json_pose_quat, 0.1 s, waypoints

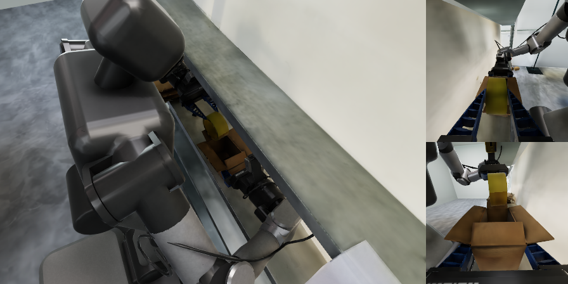R 291 -43 82, -10 98 -14, 99 10 0, 82. L 273 90 198, 20 -96 -20, -98 -20 -2, 45. Camera 0 -501 825, 28 58 -77, 90 -43 0
{"right": {"position": [0.291, -0.043, 0.082], "rotation": [0.488, -0.506, -0.561, -0.438], "gripper": 0.082}, "left": {"position": [0.273, 0.090, 0.198], "rotation": [0.393, 0.595, -0.495, 0.496], "gripper": 0.045}}

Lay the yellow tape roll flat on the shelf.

{"right": {"rotation": [0.486, -0.508, -0.560, -0.438], "gripper": 0.068}, "left": {"position": [0.264, 0.146, 0.200], "rotation": [0.331, 0.577, -0.519, 0.536], "gripper": 0.028}}
